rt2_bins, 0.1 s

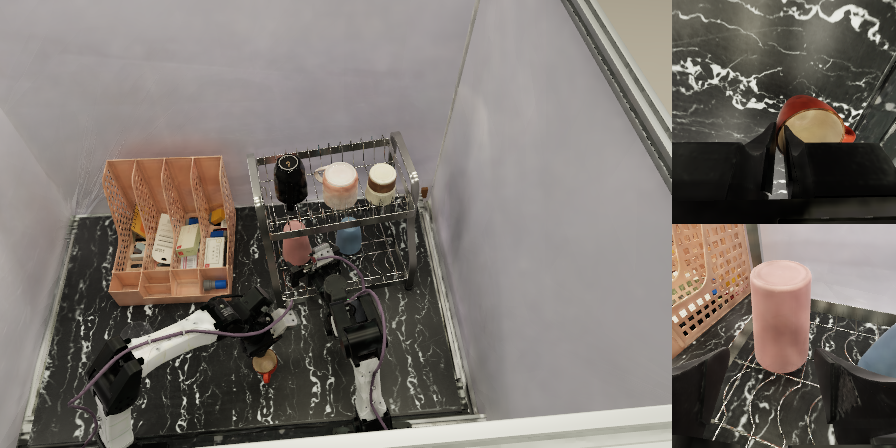R 474 -162 133, 90 42 5, 43 -90 -2, 89. L 219 -41 99, 4 -42 -91, -95 -29 9, 5. Camera -320 -183 1419, 57 -5 -82, -8 -100 0

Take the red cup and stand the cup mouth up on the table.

0 129 128 129 128 127 128 0 128 128 126 128 128 128 255
